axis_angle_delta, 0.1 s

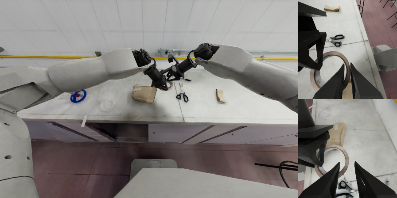R 594 -64 154, 11 64 -76, 98 -17 0, 39. L 513 -40 139, -11 -63 -77, -98 17 -1, 15. Base. Head 0 52. Camera 159 60 497, 60 0 -80, 0 -100 0

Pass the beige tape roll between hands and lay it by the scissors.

right position: 0.0 0.2 -0.6; rotation: -0.89 0.45 0.06 0.6; gripper: 4.0
left position: -0.1 0.0 0.0; rotation: 0.47 0.82 -0.32 0.2; gripper: 1.0
base: 0.0 0.0 0.0
